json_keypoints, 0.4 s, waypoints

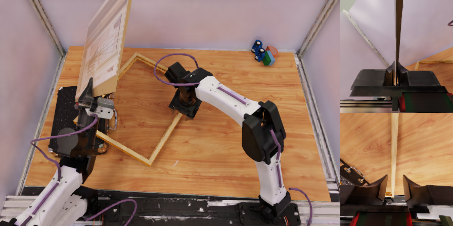R 338 -5 99, 30 5 -95, -43 -89 -18, 48. L 306 263 332, 89 -16 43, 12 -82 -55, 6. Camera -171 12 950, 51 3 -86, 2 -100 -2
{"right": {"points": [301.9, -10.5, 213.6, 352.3, 25.4, 105.3, 323.2, -34.9, 93.2]}, "left": {"points": [199.4, 281.3, 279.8, 307.6, 251.9, 324.4, 304.5, 273.1, 338.6]}}

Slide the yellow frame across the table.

{"right": {"points": [310.4, 2.1, 195.9, 361.9, 32.8, 86.4, 331.0, -27.7, 76.4]}, "left": {"points": [198.7, 282.3, 278.4, 307.0, 256.0, 324.0, 304.5, 272.5, 335.1]}}
